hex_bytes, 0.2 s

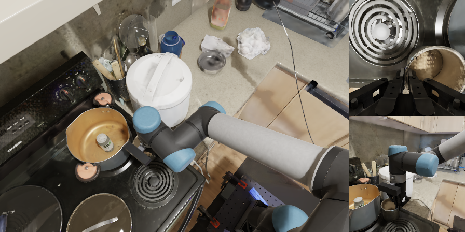R -75 805 267, 0 100 0, -78 0 62, 5. Camera 874, 0 88 47, 100 0 0

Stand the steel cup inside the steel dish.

7F6807808800800800FFF
